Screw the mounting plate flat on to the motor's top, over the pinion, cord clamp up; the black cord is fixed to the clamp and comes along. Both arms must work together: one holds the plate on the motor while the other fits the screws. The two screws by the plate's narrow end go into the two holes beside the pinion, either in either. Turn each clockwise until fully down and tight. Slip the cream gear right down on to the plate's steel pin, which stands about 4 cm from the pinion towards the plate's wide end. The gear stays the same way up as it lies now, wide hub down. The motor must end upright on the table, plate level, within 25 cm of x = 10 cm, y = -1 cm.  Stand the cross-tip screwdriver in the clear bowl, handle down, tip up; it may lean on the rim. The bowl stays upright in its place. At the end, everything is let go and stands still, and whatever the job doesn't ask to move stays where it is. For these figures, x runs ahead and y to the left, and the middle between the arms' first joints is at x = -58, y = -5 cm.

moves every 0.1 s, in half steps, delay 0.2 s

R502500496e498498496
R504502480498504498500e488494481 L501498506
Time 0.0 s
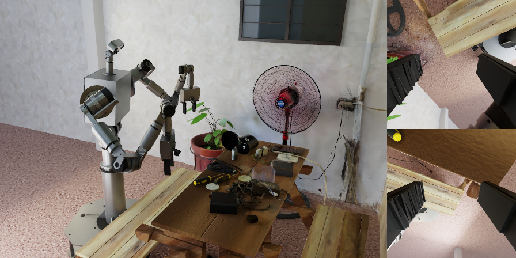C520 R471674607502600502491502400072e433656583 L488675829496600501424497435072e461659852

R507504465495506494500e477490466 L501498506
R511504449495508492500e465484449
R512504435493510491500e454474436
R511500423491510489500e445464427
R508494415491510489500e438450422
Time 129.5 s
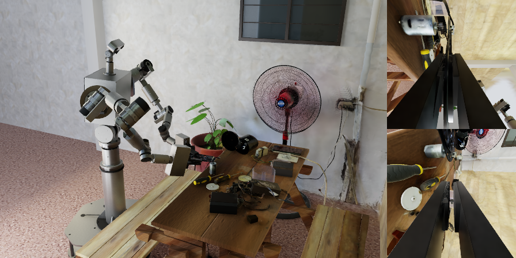C520 R505680642577530556524405518005e434600559 L501690684560499420500400501006e453668812

R502496522520502498500
R502496520525504514500
R506494520528506517500
R508494519528506519500
R508494519530506521500e517496514
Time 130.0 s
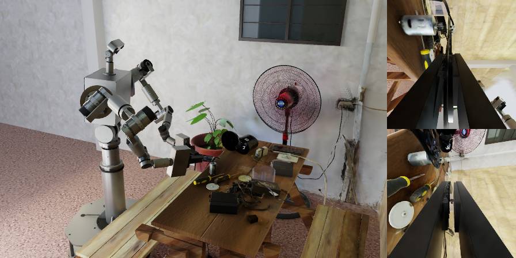C520 R507678648580517557524403496005e439608562 L501690684560499420500400501006e453668812

R508496517530506521500e520496516
R506498520528504521500
R508496519528506519500
R508496519528506519500
R506498520530506521500
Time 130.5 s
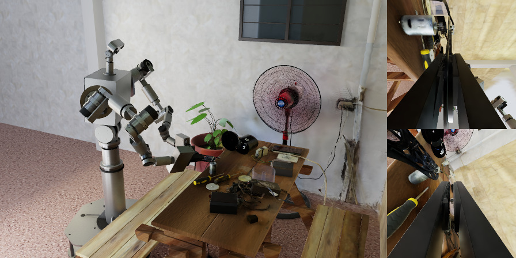C520 R508678652580518558541414470005e442609564 L501690684560499420500400501006e453668812

R508496517530506521500e517500514
R508498517528506521500e520498516
R508498519528506519500
R508496519528506519500
R506498520528506521500
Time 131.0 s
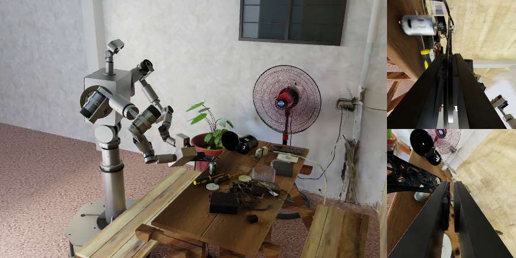C520 R511677657580517558554439443005e445610567 L501690684560499420500400501006e453668812

R508498519530506521500
R508498519530506521500e516500517
R508498517528506521500e518498518
R508496519528506519500
R508496519530506519500
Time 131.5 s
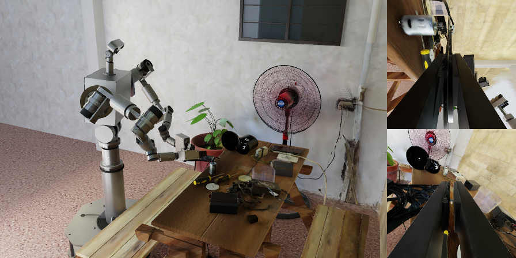C520 R512677661580518557560467427005e447612570 L501690684560499420500400501006e453668812

R506502522528506521500
R504504522528506519500
R501510528515504511500
R497520530e525514534
R497520530e526514536
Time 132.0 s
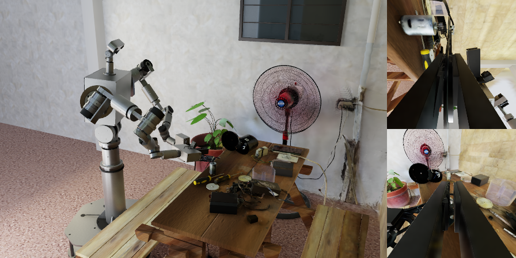C520 R515677667580517557558498419005e449615573 L501690684560499420500400501006e453668812

R495520533
R494514525
R495508515
R499504506
hold
